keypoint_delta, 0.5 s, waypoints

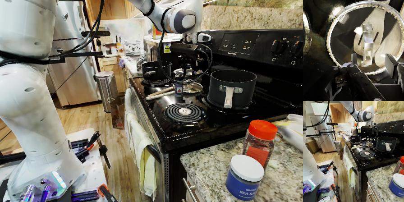R 193 235 791, 2 99 12, -75 -6 66, 48. Camera 307, -3 44 90, 100 6 0

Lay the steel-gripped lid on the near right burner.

R502535505496501504503500498
